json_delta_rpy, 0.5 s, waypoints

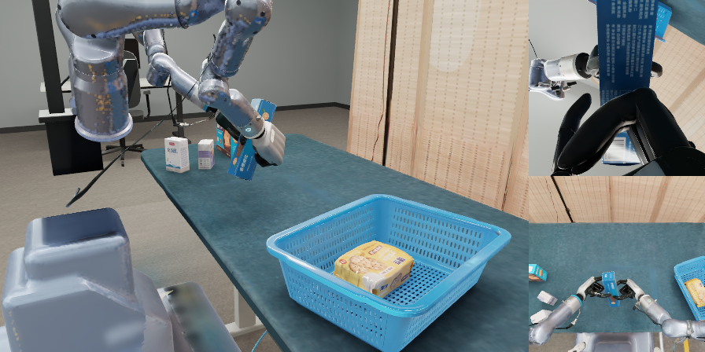R 354 -4 152, -9 99 -10, 91 4 -41, 41, tips -20 92 119, -34 127 135, -34 78 85, -46 79 69, -62 78 62. L 363 17 190, 8 -99 11, 90 3 -44, 65, tips 24 87 125, 39 140 134, 37 79 83, 48 81 66, 63 82 57. Camera -45 -1007 414, 38 87 -30, 92 -40 0

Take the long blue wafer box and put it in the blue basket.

{"right": {"position": {"x": -2.9, "y": 2.5, "z": 1.6}, "rotation": {"roll": 0.5, "pitch": 0.0, "yaw": 0.5}, "grip": 0.00, "index": {"index_x": 0.0, "index_y": -0.1, "index_z": 0.0}}, "left": {"position": {"x": 1.7, "y": 2.2, "z": -0.3}, "rotation": {"roll": 0.1, "pitch": -0.1, "yaw": 0.2}, "grip": 0.76, "index": {"index_x": -0.1, "index_y": 1.5, "index_z": 0.0}}}
